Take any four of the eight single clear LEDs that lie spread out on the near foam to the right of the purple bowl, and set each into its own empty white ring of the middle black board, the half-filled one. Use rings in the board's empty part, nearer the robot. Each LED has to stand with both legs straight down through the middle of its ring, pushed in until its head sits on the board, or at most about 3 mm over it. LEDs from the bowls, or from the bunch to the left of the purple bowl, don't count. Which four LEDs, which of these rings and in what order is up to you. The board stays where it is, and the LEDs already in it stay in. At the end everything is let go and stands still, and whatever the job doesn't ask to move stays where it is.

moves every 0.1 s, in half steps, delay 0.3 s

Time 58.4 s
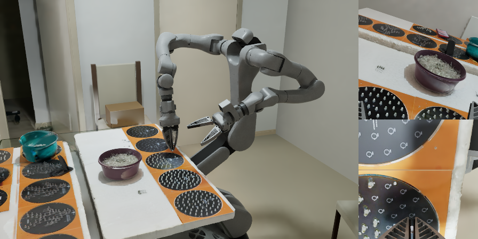C519 R492686670510596474594499533003e483577767 L516653638412537469457470585119e673612690

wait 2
R498504499
R498506499
R501510498504500501497
R499514497508502503497
R500516500513500505497
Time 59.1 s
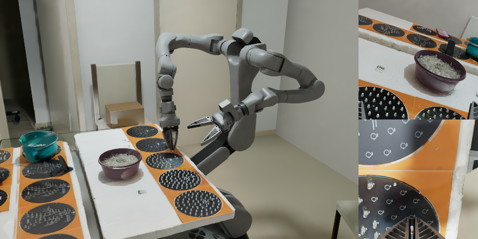C519 R492687670510596474594499533003e483577766 L516653638412537469457470585119e673612690

R500516500517500506497
R500512500517500506497
R500510500515500505497
R500506500509500503497
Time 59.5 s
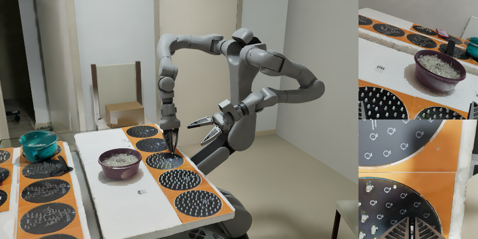C519 R492690670508598480595499533003e485578761 L516653638412537469457470585119e673612690

R499504502506500502497
R499502502504500501514
R499502502502500501513
R499502502502500501511
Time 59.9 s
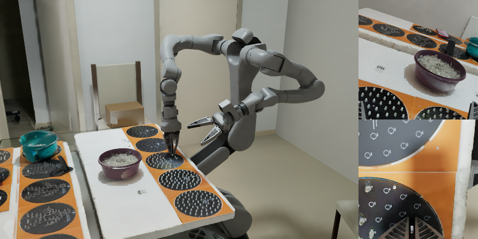C519 R492692669505599488595499532003e489578752 L516653638412537469457470585119e673612690

R501500503
hold
hold
hold
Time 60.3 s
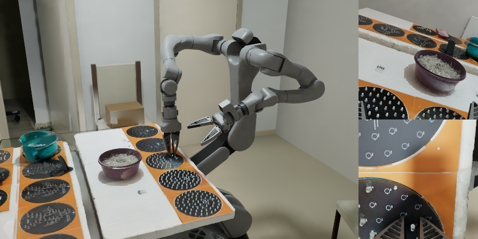C519 R492692669505599489595499532015e489578751 L516653638412537469457470585119e673612690

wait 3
R500488500
R500476500
R492468497491512495500
R485470499484526490500
R465472502474548482500
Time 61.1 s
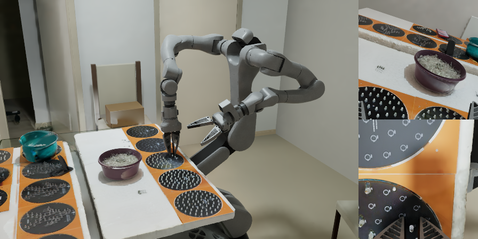C519 R492691670505599490595499533015e489578752 L516653638412537469457470585119e673612690

R458472504465564475500e464534636
R444474508460580464500e476552668
R437470503454588456500
R433478508456590450500
